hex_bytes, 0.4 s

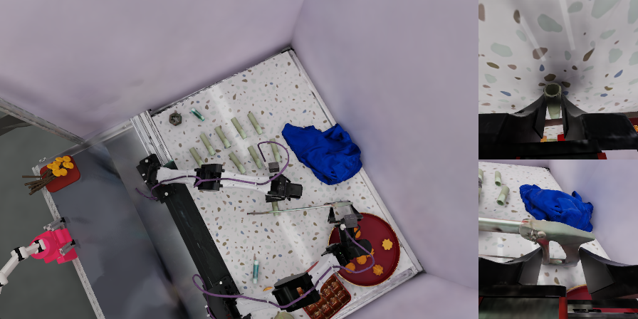R 414 1337 30, -9 12 99, 98 -19 12, 71. L 151 1420 61, 2 100 5, 99 -3 15, 25. Camera 1434, 0 99 16, 100 0 0

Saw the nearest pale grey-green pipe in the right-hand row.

83A66E87586C83689FA98800800800800800800FFF
